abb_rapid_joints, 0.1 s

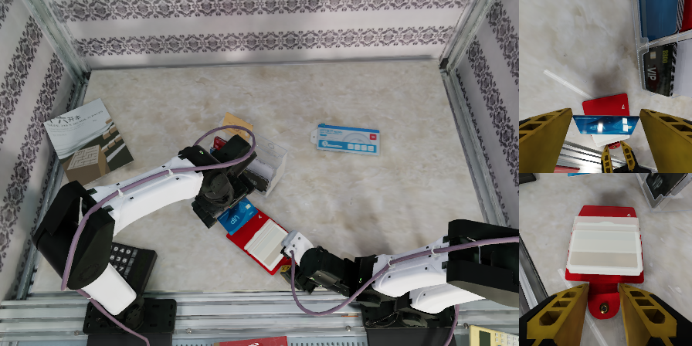R joints 75 76 9 20 16 18, 117 -58 16, 45 56 -69, 78 -63 0, 37. L joints -45 94 64 -50 -3 -83, 237 86 86, 16 -8 -98, 62 -77 16, 84. Camera -159 -12 942, 49 2 -87, -1 -100 -4
T_ROB_R: MoveAbsJ [75.1,76.0,9.0,20.4,16.2,17.6], vmax, fine, tool0;
T_ROB_R: g_MoveTo 37.2;
T_ROB_L: MoveAbsJ [-44.7,94.0,63.9,-49.8,-2.6,-82.8], vmax, fine, tool0;
T_ROB_L: g_MoveTo 84.2;

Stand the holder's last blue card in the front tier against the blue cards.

T_ROB_R: g_MoveTo 28.8;
T_ROB_L: MoveAbsJ [-46.2,86.6,56.3,-43.0,-10.9,-71.7], vmax, fine, tool0;
T_ROB_L: g_MoveTo 80.3;
